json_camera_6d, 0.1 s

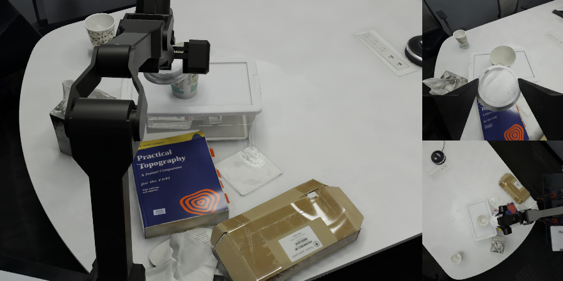R -93 -160 1013, 4 -2 100, 100 5 -4, 69. Camera 922, 0 -68 -73
{"arm": {"position": [-0.093, -0.160, 1.013], "rotation": [0.045, -0.999, -0.018, 0.998, 0.046, -0.041], "gripper": 0.069}}

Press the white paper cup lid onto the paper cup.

{"arm": {"position": [-0.071, -0.167, 1.004], "rotation": [0.072, -0.997, -0.017, 0.995, 0.073, -0.066], "gripper": 0.069}}
